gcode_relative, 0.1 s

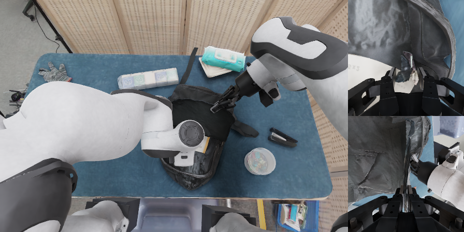R 415 -127 243, -34 59 -73, -80 21 55, 5. L 318 -5 47, 13 10 -99, -12 99 8, 36. Camera 135 1 841, 36 2 -93, 9 -100 1

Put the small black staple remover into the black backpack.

T1 G91 G1 X0.0 Y0.0 Z0.0 A0.0 B0.0 C0.0 S0.0
T2 G91 G1 X0.1 Y-0.2 Z-0.4 A0.0 B0.0 C0.0 S0.3
